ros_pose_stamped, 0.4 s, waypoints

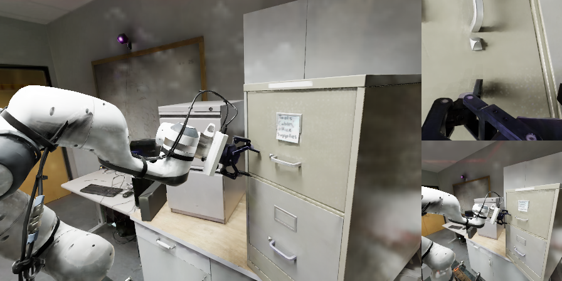R 497 -301 496, 57 -72 -38, -23 31 -92, 87. Camera -171 -572 756, 81 54 -23, 55 -83 -5
pose: {position: {x: 0.4970, y: -0.3010, z: 0.4962}, orientation: {x: -0.271, y: 0.787, z: -0.523, w: 0.185}}
gripper: {position: 0.0872}

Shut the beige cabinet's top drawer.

pose: {position: {x: 0.4852, y: -0.2924, z: 0.4973}, orientation: {x: -0.273, y: 0.786, z: -0.524, w: 0.186}}
gripper: {position: 0.0876}
